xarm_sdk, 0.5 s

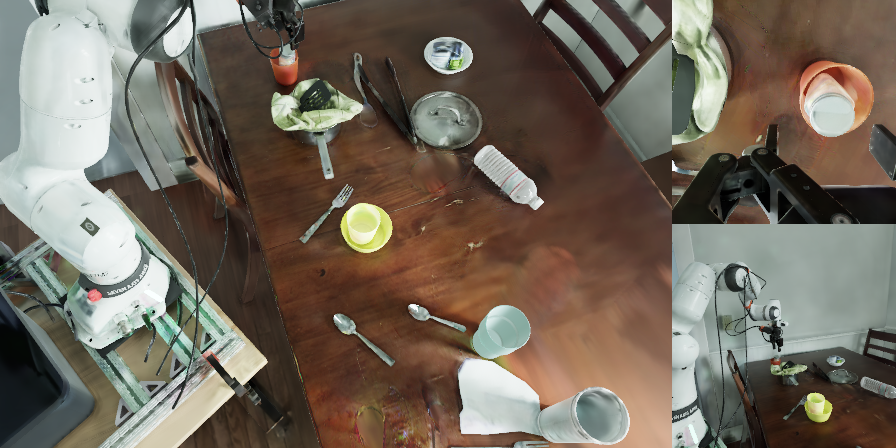R 644 220 166, 1 1 -100, 17 99 1, 70. Camera 46 -565 1088, 31 31 -90, 72 -70 0
arm.set_servo_cartesian([644.1, 220.0, 166.2, 179.4, 0.4, 170.3])
arm.set_gripper_position(669)

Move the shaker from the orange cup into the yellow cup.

arm.set_servo_cartesian([656.5, 240.2, 152.2, 180.3, -0.3, 170.3])
arm.set_gripper_position(673)
